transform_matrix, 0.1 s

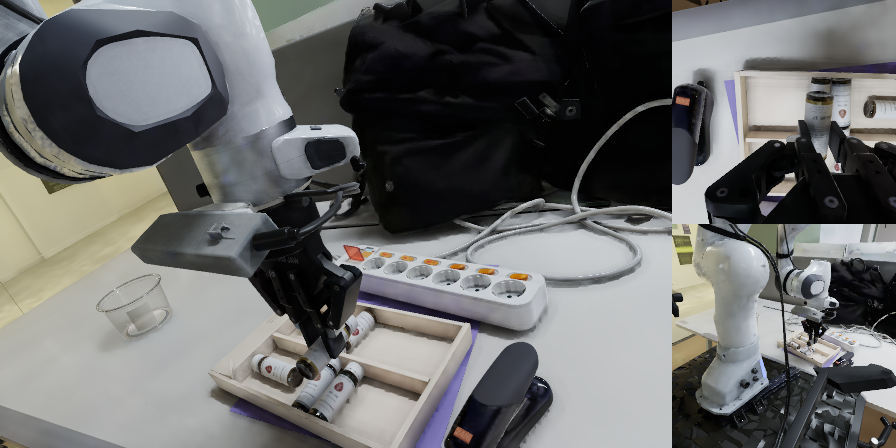R 362 -105 99, 0 -1 -100, 21 98 -1, 23. Camera 94 -331 351, 79 50 -37, 41 -86 -30
matrix: -0.978 0.210 -0.003 0.362 0.211 0.978 -0.006 -0.105 0.002 -0.006 -1.000 0.099; gripper: 0.023

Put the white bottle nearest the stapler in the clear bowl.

matrix: -0.977 0.213 -0.004 0.369 0.213 0.977 -0.004 -0.071 0.003 -0.005 -1.000 0.103; gripper: 0.000
